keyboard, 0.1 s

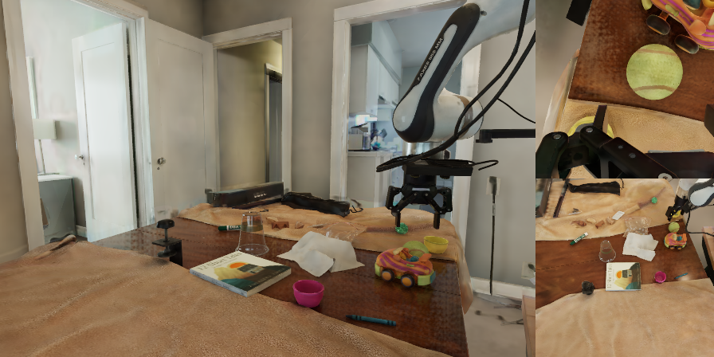R 378 222 760, -1 100 0, -99 -1 17, 88. Camera 315, 0 12 99, 100 1 0

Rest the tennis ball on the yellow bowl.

> a2 f5 s1 e2
